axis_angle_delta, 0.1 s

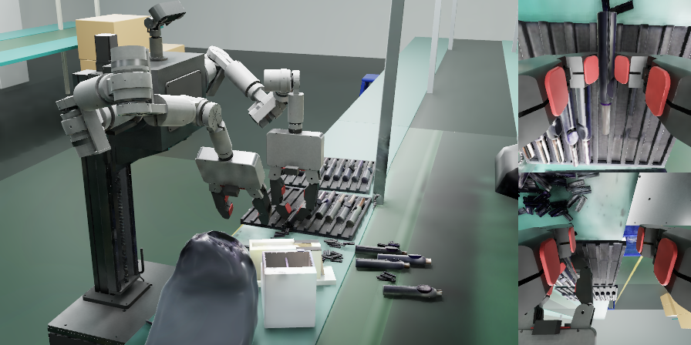R 316 -63 83, -1 55 -84, -100 0 1, 106. L 424 87 29, 0 -1 -100, -100 3 0, 15. Camera 935 -1681 852, -32 88 -34, 94 34 0

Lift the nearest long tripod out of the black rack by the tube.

right position: -0.2 0.0 0.0; rotation: 0.69 0.58 0.44 0.1; gripper: 10.6
left position: 0.0 0.0 0.0; rotation: -0.02 -0.15 -0.99 0.1; gripper: 2.2
